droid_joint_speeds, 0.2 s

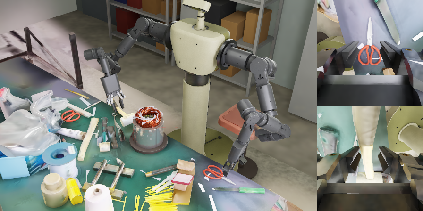R joints -60 65 87 -110 59 126 140, 379 -270 74, 2 37 -93, -95 29 9, 35. L joints -115 -55 100 -113 -59 120 -125, 377 483 70, 0 -20 -98, 100 4 -1, 42. Camera 1495 1055 1265, -61 -55 -56, -67 74 0

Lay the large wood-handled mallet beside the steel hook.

[-0.01, -0.02, 0.00, -0.02, 0.01, -0.01, -0.01, 1.00, 0.00, 0.00, 0.00, 0.00, 0.00, 0.00, 0.00, 0.45]
